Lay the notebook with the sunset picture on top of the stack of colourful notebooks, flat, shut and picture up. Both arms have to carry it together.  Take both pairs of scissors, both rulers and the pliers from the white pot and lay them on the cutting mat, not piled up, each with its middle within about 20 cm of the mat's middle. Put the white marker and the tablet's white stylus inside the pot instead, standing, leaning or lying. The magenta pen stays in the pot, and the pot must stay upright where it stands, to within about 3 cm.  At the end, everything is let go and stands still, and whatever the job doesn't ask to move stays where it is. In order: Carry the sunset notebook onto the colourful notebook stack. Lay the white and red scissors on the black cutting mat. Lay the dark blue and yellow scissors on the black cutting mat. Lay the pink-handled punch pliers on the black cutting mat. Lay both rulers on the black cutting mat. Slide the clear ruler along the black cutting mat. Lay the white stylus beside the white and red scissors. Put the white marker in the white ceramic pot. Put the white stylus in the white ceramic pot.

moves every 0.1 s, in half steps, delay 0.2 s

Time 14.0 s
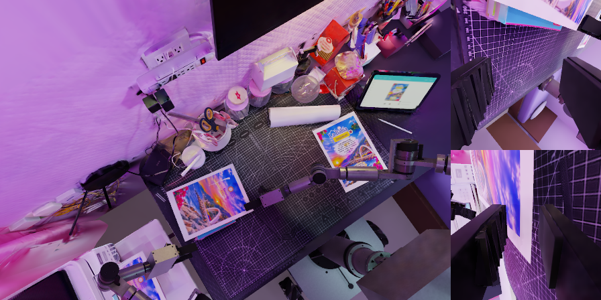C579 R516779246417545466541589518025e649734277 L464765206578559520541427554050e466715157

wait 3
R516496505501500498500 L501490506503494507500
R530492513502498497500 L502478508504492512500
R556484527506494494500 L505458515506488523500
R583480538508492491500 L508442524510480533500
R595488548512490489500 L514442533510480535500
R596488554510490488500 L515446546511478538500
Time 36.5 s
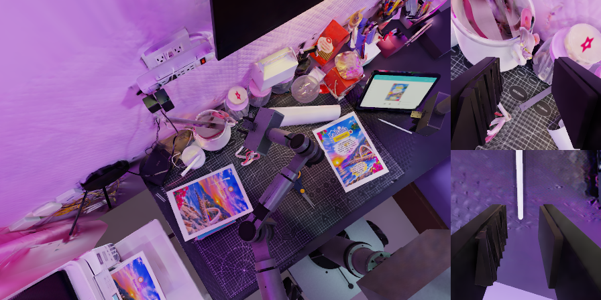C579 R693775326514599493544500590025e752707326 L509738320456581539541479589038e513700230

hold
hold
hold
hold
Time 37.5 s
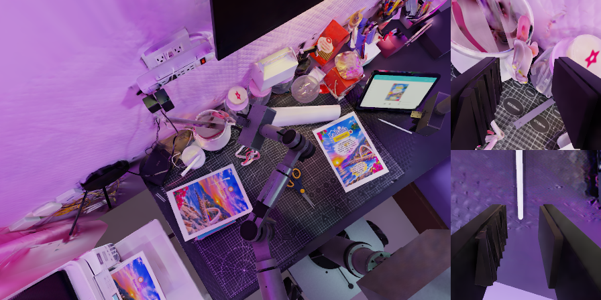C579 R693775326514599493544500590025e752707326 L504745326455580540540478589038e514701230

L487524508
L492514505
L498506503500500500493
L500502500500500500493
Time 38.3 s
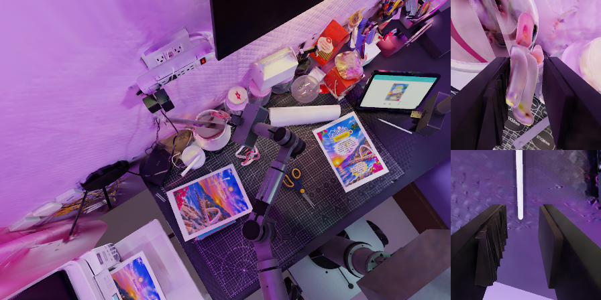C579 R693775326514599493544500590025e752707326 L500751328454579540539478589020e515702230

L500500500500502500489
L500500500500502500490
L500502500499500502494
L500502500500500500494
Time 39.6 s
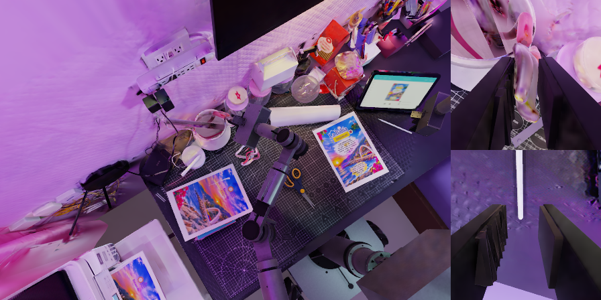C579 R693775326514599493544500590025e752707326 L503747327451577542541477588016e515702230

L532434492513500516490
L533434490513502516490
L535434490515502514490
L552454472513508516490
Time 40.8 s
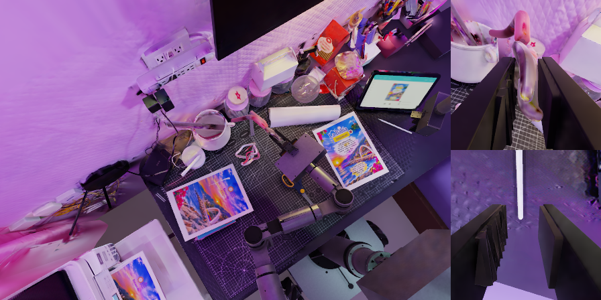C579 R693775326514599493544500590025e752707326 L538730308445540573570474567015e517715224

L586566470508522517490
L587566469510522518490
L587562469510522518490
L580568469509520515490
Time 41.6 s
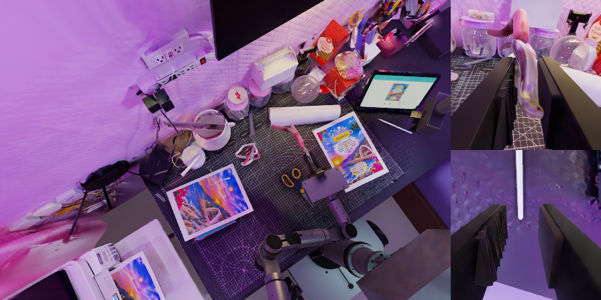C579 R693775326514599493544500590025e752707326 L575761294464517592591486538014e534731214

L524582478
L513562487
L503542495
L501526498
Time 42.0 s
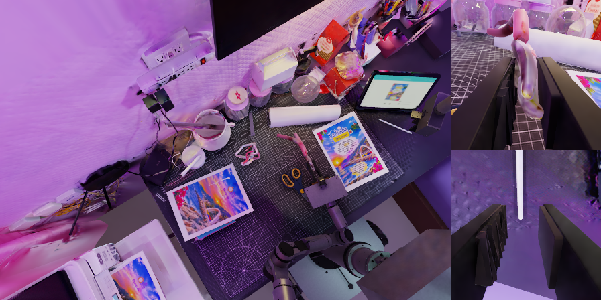C579 R693775326514599493544500590025e752707326 L580776290465516592592487537014e542736208

L501514498
L500506500500500500525
L502502501500500500525
L502500501500500500507
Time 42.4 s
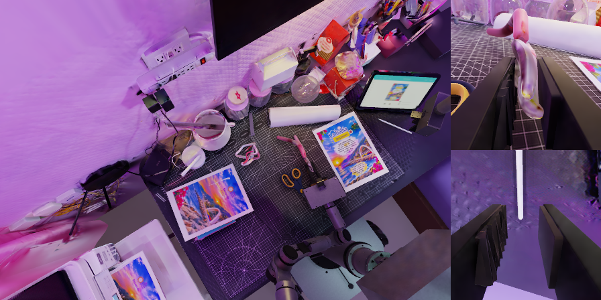C579 R693775326514599493544500590025e752707326 L581782290465516592592487537031e545738206

hold
hold
hold
hold
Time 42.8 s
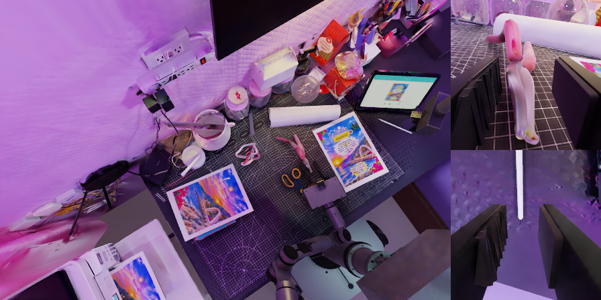C579 R693775326514599493544500590025e752707326 L581781290465516592592487537039e544737206

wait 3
L499482502
L499466502
L488438507501498498500
L475416512499496497500
L441428517499490490500
L408448521498482484500
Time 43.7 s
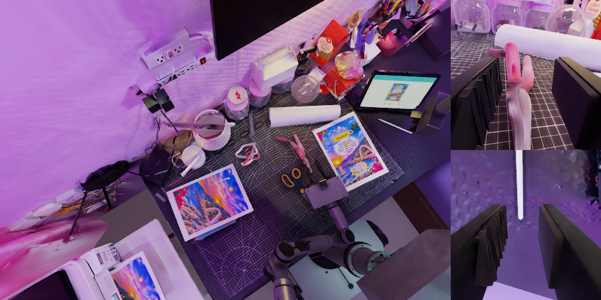C579 R693775326514599493544500590025e752707326 L579769290464517592591486538039e539735209

L396454523495480485500
L395454522497482486500
L393454521498480484500
L393456521497480483500
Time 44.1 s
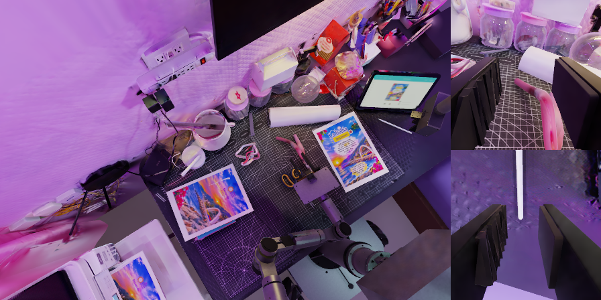C579 R693775326514599493544500590025e752707326 L558759295454523586583478551039e525730213

L390456521497480483500
L390454521497480486500
L393454521497480486500
L393454521498480484500e452480493
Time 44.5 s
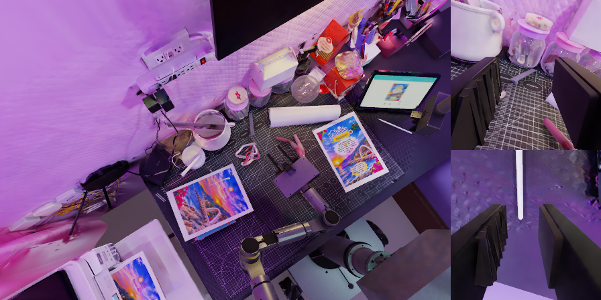C579 R693775326514599493544500590025e752707326 L534750299445532577571470564039e511726213

L393454521498480484500e458480491
L394456519497480483500
L393454521498480484500
L391454520497480486500
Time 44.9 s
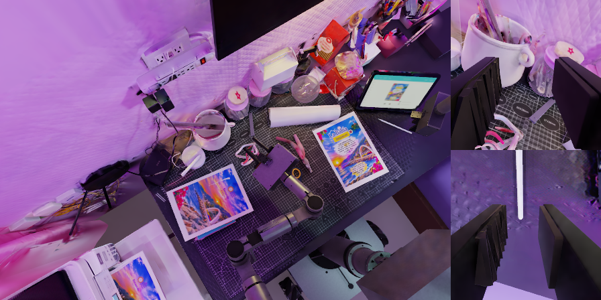C579 R693775326514599493544500590025e752707326 L514742303439540568559465573039e502721212

L391454520497480486500
L393454521498480484500
L393464521497480486500
L393474521499482487500e485476505
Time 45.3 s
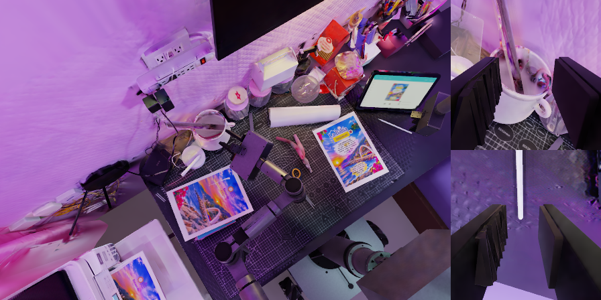C579 R693775326514599493544500590025e752707326 L488731309434550556541461582039e494712213

L391494520499486490500e483486496
L389512520498488492500
L401516516497490493500
L412516514499492494500
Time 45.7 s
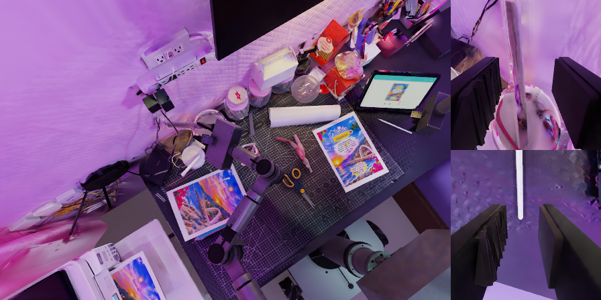C579 R693775326514599493544500590025e752707326 L468729313433555549530459586039e490708214

L439512510501494496500
L463508505
L484504502
L496500499
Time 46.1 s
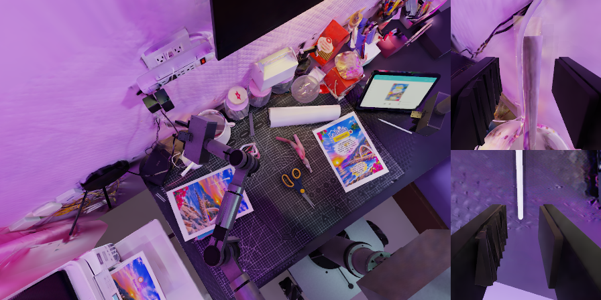C579 R693775326514599493544500590025e752707326 L451733316433558545523459588039e488705213

hold
hold
L495506504497502493500
L490512505495504490500
L481520511496504488500
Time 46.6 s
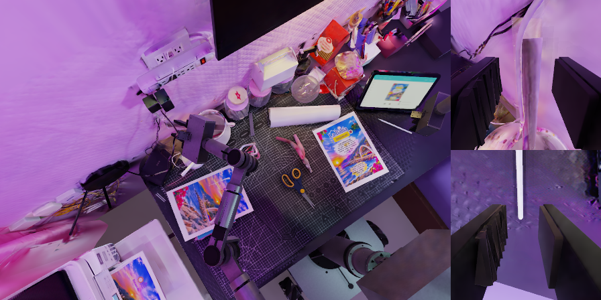C579 R693775326514599493544500590025e752707326 L450733316433559545523459588039e488704214

L474528519496506488500
L476524515499502494500
L480522513
L486516510
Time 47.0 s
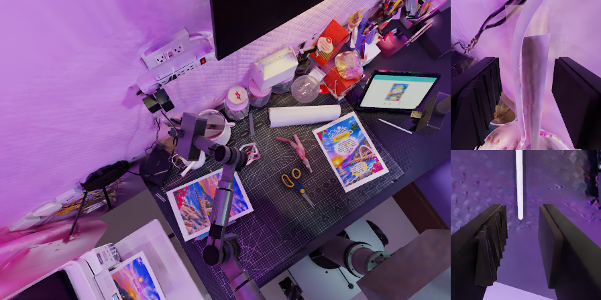C579 R693775326514599493544500590025e752707326 L445738319440566546523460589039e488702215

L491508506
L497502505499500502493
L501500503501500503493
L502496504502496508485
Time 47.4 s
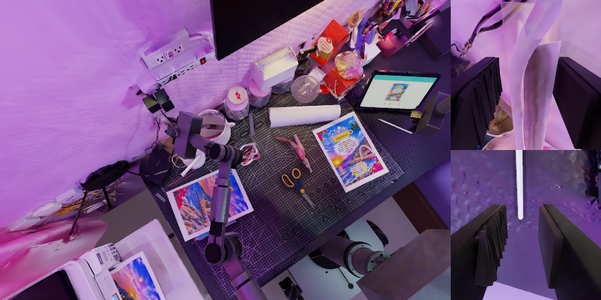C579 R693775326514599493544500590025e752707326 L443741321440566545523459589037e489702216

L501494506503494514485
L505492508505494515485
L506492506503492517487
L506494506505494515491
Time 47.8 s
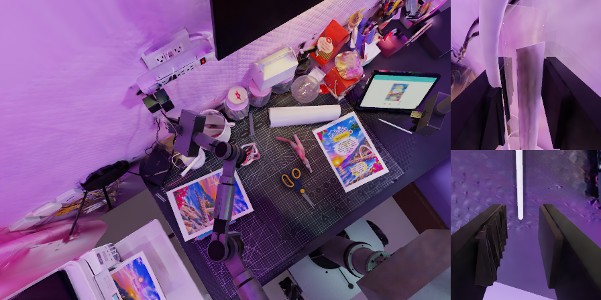C579 R693775326514599493544500590025e752707326 L443739323434560545523459588018e491703217

L505494503504494512493
L503498499502496508500
hold
hold
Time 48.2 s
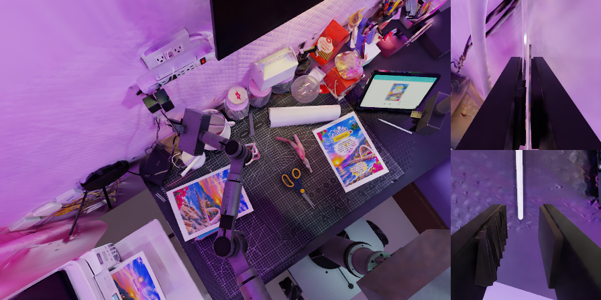C579 R693775326514599493544500590025e752707326 L444737323426551543523459588003e495704219

hold
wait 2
L505490503499504504498
L510480507502508508498
L521460511504516519498
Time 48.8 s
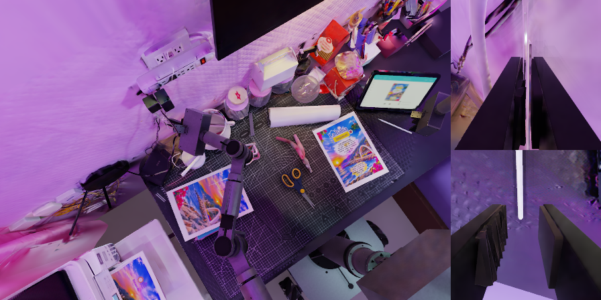C579 R693775326514599493544500590025e752707326 L444737323425550543524459588003e495705219

L532444516504522527498
L543436518504526531498
L548430517505528532498
L552426515505528532498
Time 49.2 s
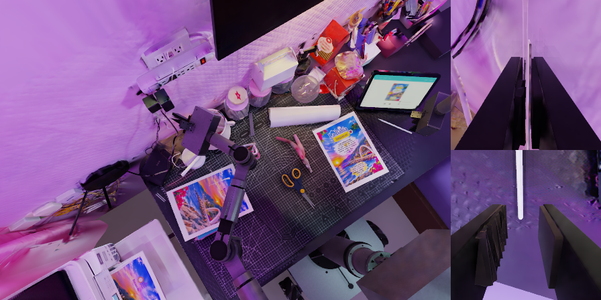C579 R693775326514599493544500590025e752707326 L452726327425535557545464581003e490706215

L555424515504528534498
L552416515499526531498
L548410515496524528498
L541400515494522527498
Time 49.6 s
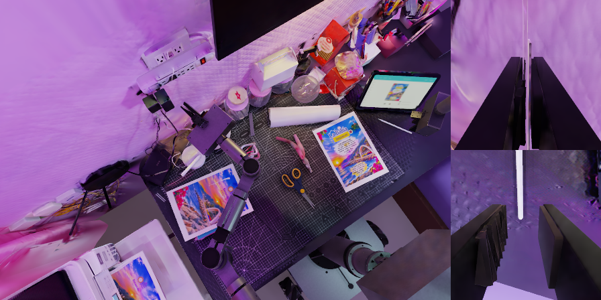C579 R693775326514599493544500590025e752707326 L463710330433517572569478569003e485703211

L536394511491520525498e484464502
L536408504487516516498e488464504
L535430494483514508498
L536480474471508493498
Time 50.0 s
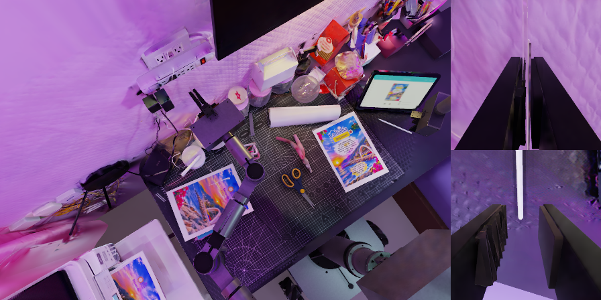C579 R693775326514599493544500590025e752707326 L472690333443512581582496558003e481696210

L535526454464502479498
L541542448464502474498
L542542446464500474498
L551552445465500477498
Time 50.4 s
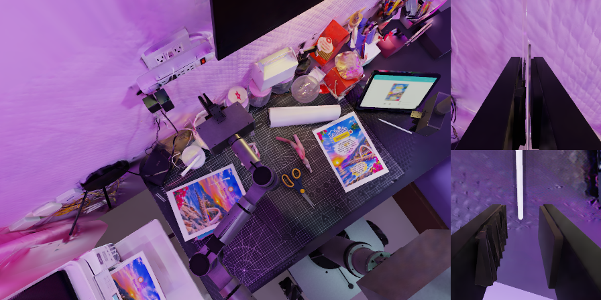C579 R693775326514599493544500590025e752707326 L480693324449539576583501555003e480690212

L558558445467500478498
L564570442467498481498e528520523
L572576442470498483498e533532522
L576584442472500484498
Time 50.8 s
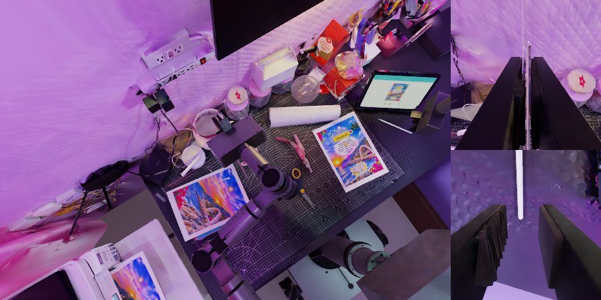C579 R693775326514599493544500590025e752707326 L489704312456563563583502556003e482688215

L575586439471500486498
L575586439471498486498
L577586438471498486498
L577584438470500483498
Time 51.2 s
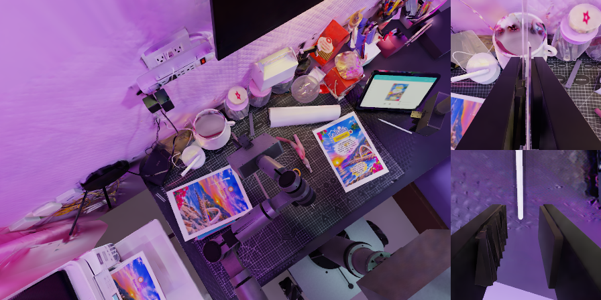C579 R693775326514599493544500590025e752707326 L506722298463581546583506556003e489695219

L575586439470498483498
L574586438471498486498e549554506
L578586436471500486498e551558502
L573590440471498486498
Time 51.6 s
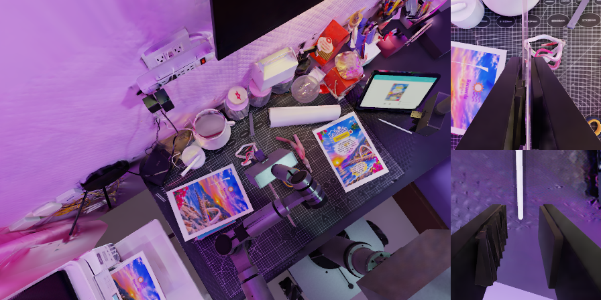C579 R693775326514599493544500590025e752707326 L522741284473593526583509555003e497703221

L565590445473498487498
L550596456479498489498
L537602469484498492498
L521596478489498495498
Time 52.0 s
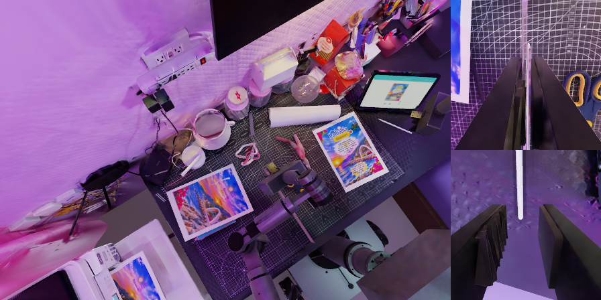C579 R693775326514599493544500590025e752707326 L538763271484599504583511554003e506715219

L512586486492500497498
L505568492e516534479
L501550496e514528483
L499532497
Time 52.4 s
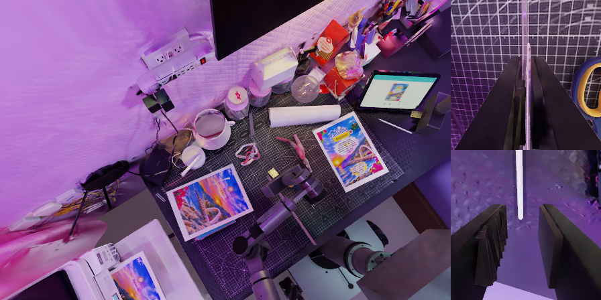C579 R693775326514599493544500590025e752707326 L541782268486599498583513554003e509723215

L498518499
L499508502500500500514
L499502502500500500507
hold
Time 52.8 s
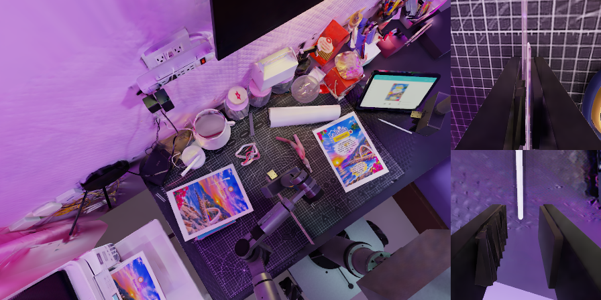C579 R693775326514599493544500590025e752707326 L542787267487599498583513554013e511726213

hold
hold
hold
hold
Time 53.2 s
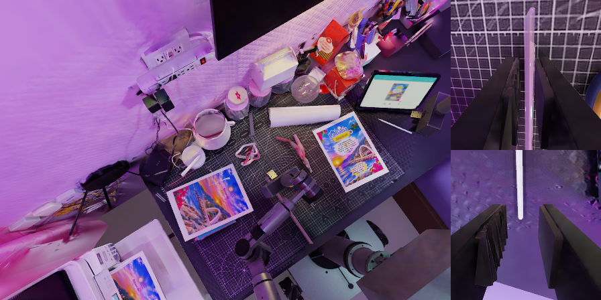C579 R693775326514599493544500590025e752707326 L541787267487599498583513554010e511726213

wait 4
L497500505
L492500512
L484500525
L477498535
L477498535
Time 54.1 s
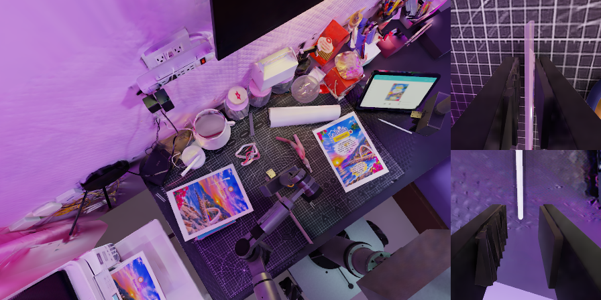C579 R693775326514599493544500590025e752707326 L540787269487599497583513554010e511725214

L479498532
L486498522
L491500513
L497500505
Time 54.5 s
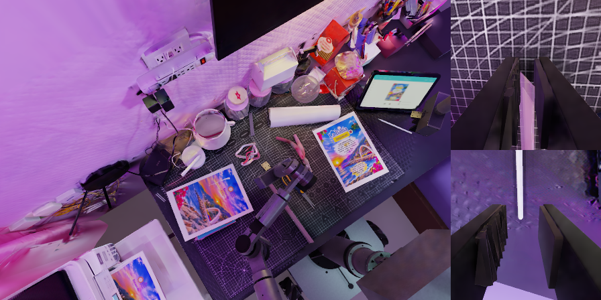C579 R693775326514599493544500590025e752707326 L535787277486599497583513554010e511721217

hold
hold
hold
hold
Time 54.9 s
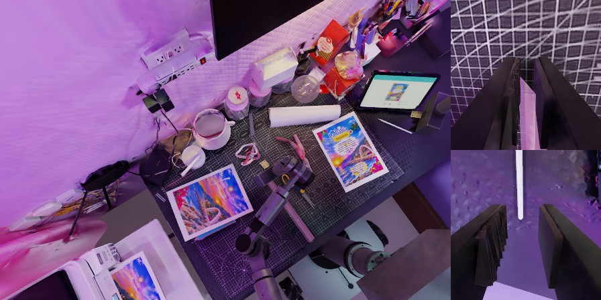C579 R693775326514599493544500590025e752707326 L535787277486599497583513554010e511721218

hold
L499500502500500500495
L500500500500500500495
L500500500500500500496
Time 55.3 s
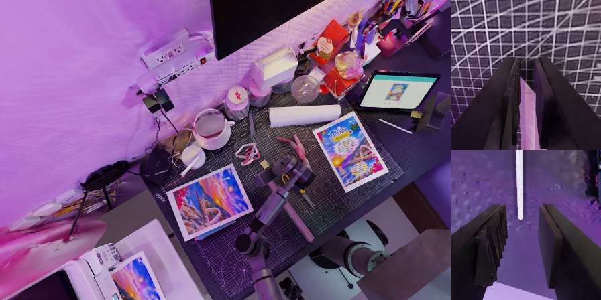C579 R693775326514599493544500590025e752707326 L535787277486599497583513554006e511721218

hold
hold
hold
hold
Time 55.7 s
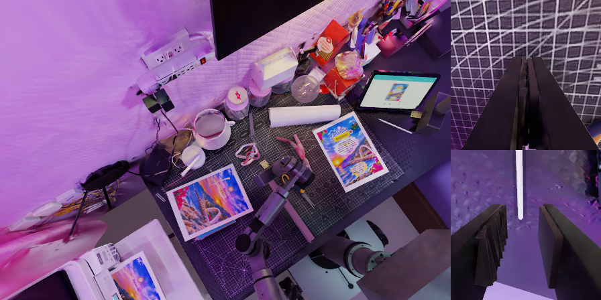C579 R693775326514599493544500590025e752707326 L535787278486599497583513554001e511721218

L492498497
L484498495
L469496489
L456496483
L456500483
L460504484
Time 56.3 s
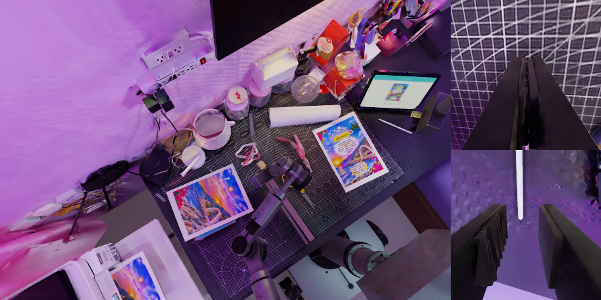C579 R693775326514599493544500590025e752707326 L530786276487599498583512554001e508721216

L472504489
L483502493
L492502497500500500532
L498502499500500500532
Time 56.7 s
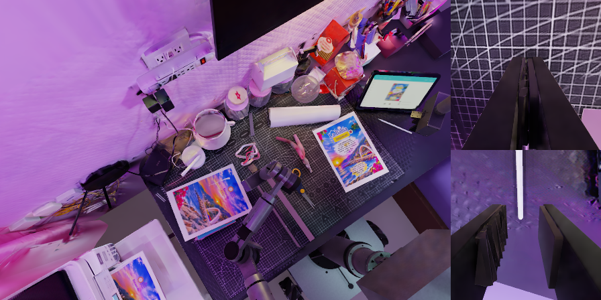C579 R693775326514599493544500590025e752707326 L523786273486599498583513554001e502722212

L500500500500500500510
hold
hold
hold
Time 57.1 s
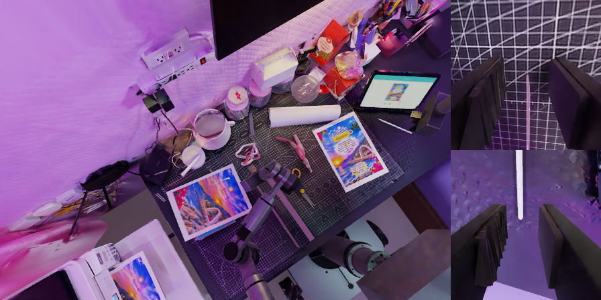C579 R693775326514599493544500590025e752707326 L522787273486599498583513554033e502722212

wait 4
L505498503
L511496505
L525492509
L537488517
L524458518504492498500
L507428519508484495500
L487426516513478494500
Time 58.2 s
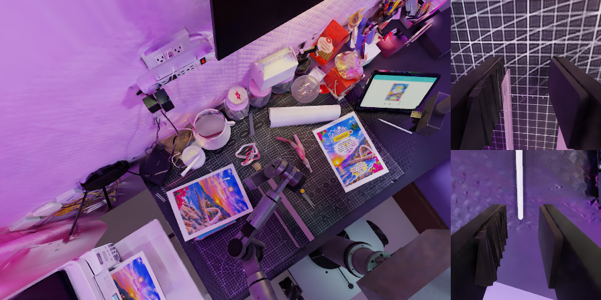C579 R693775326514599493544500590025e752707326 L528784275487599498583512555033e504720215

L473432509516472494500
L452458500519466493500
L438482493523462491500
L432494487521460490500e461536436
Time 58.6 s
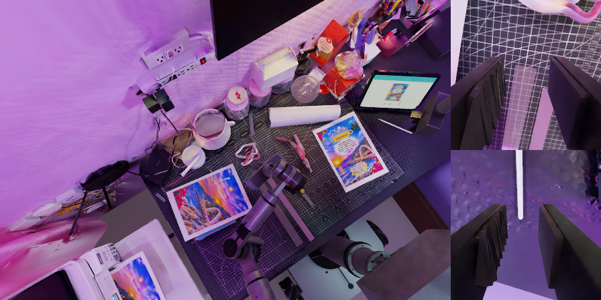C579 R693775326514599493544500590025e752707326 L523768278492599508569500573033e499719213

L431494486521458490500e468536436
L431496486521458490500
L429496485521460490500
L431494486521458490500
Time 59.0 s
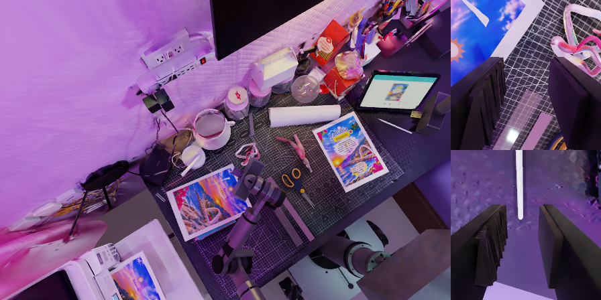C579 R693775326514599493544500590025e752707326 L510766276494598521546484588033e492724201

L432494484521458490500
L432494484523460491500
L429494485520460492500
L429496485521458490500
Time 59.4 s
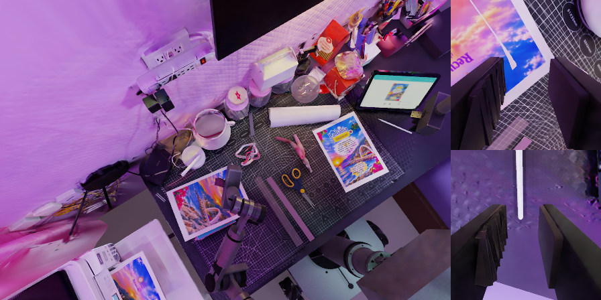C579 R693775326514599493544500590025e752707326 L493764274492592537510464593033e486730186

L432494484521458490500
L430496483521460490500
L431494486521460490500e520530458
L431500488521458490500e526530467
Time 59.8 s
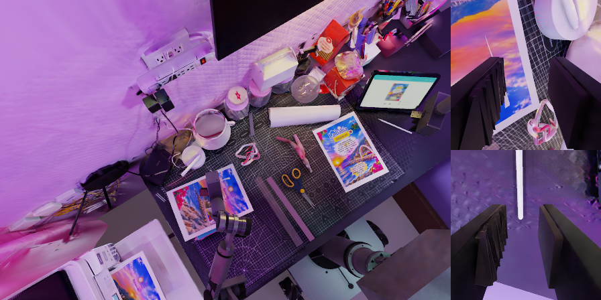C579 R693775326514599493544500590025e752707326 L480763272486587547482451585032e486734175

L430502494523458491500
L430518504517466492500
L430528519514470493500
L453522517510480495500
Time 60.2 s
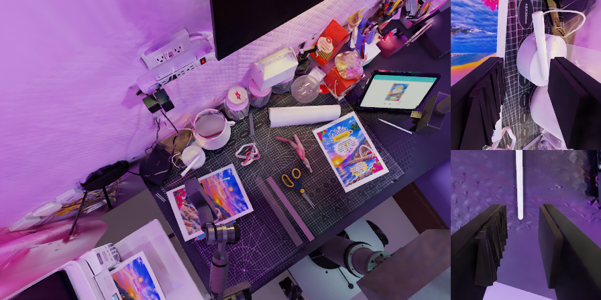C579 R693775326514599493544500590025e752707326 L464762271476579556455440566032e490739168

L475516510507488497500
L488508504503494499500
hold
hold
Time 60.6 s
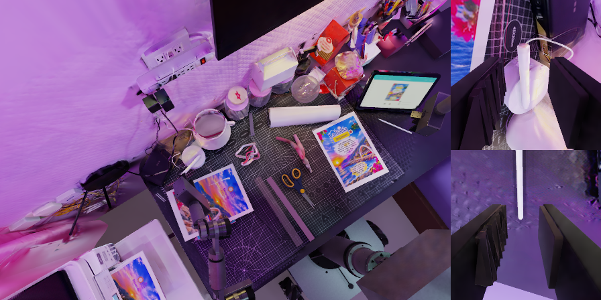C579 R693775326514599493544500590025e752707326 L455767274471576558444437554032e492741168

hold
R499510497 L500508507
R498520496 L498516513500498500500
R499536494 L495530523
R502548494500502500500 L491540532500496500500
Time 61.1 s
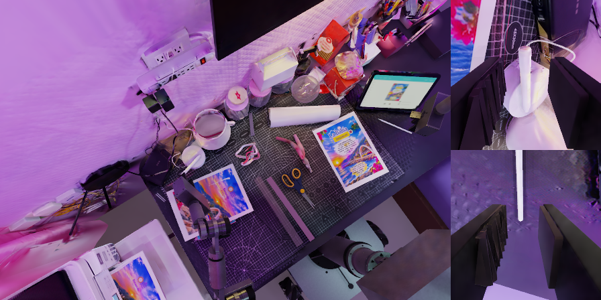C579 R692776326514599494544500590025e752708326 L454768274470576557444437554032e493741169

R504544493 L489536528
R506536494 L490530522
R505524496 L493520514
R504514498 L495512508
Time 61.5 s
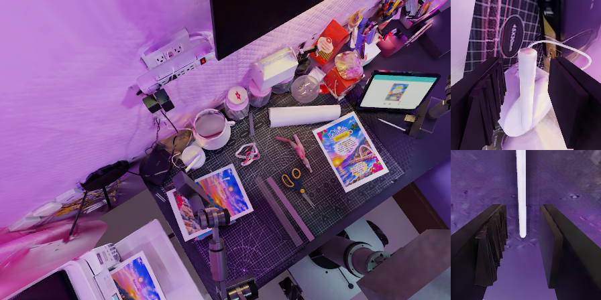C579 R693785325514599494545500590025e752711323 L452776280469576557443437553032e495742172

R500508500500500500495 L497506505500502500495
R500502500500500500495 L499502502498500499495
R500500500500500500491 L500500500500500500491
R500500500500500500491 L502498501500500500495
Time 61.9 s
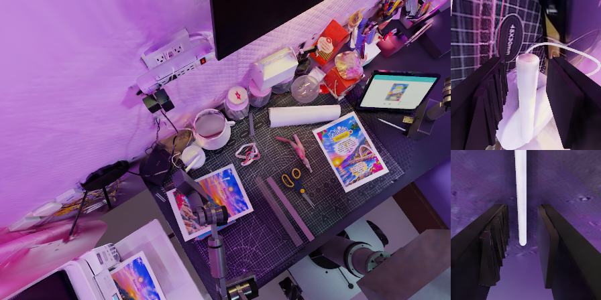C579 R693788325514599493545500589022e753712322 L451778282469576557443438553029e495741174

R500500500500500500493 L500500500500500500491
R500500500500500500494 L499498502500500500495
R500500500500500500495 L501500498500500500492
R500500500500500500495 L500500500500500500495
